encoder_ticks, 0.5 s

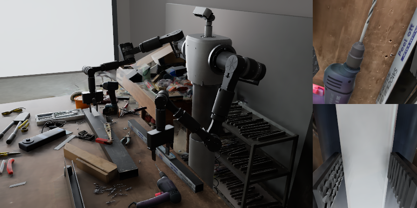R joints -25 61 29 -48 63 87 -82, 649 -443 81, 0 -1 -100, 100 10 -1, 40. L joints -108 -86 112 -116 -14 131 42, 455 400 123, -1 0 -100, -95 -33 1, 80. Camera 944 1678 893, -32 -88 -34, -94 34 0
1764,2744,2372,1507,2768,3034,1119,40,817,1069,3322,727,1892,3538,2526,80

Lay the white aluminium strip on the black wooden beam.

1762,2750,2380,1526,2767,3029,1123,0,817,1069,3322,727,1892,3538,2526,80
